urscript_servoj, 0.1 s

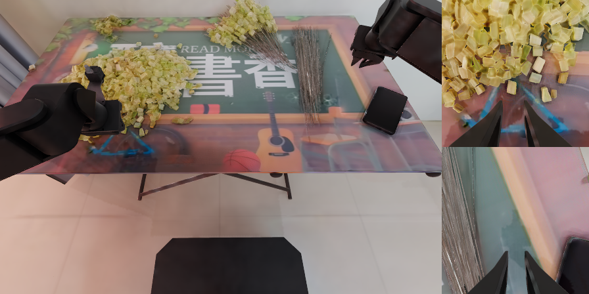R joints -63 40 65 -69 -70 -48 68, 705 -366 72, 32 -14 -94, -39 -92 0, 19. L joints 43 -56 -65 119 64 61 -64, 508 286 45, 38 2 -93, 5 -100 0, 24. Torso joints 120. Base. Camera 220 25 441, 50 0 -87, -1 -100 -1
servoj([-1.1074, 0.6922, 1.1424, -1.2043, -1.2236, -0.8402, 1.1832]) # right
rq_move(207) # right
servoj([0.7444, -0.9782, -1.1318, 2.0822, 1.1174, 1.0576, -1.1220]) # left
rq_move(193) # left
set_torso([0.120])
set_base([0.000, 0.000, 0.0000])

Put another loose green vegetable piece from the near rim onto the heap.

rq_move(204) # right
servoj([0.7401, -0.9782, -1.1305, 2.0790, 1.1180, 1.0563, -1.1220]) # left
rq_move(192) # left
set_base([0.000, 0.000, -0.0001])
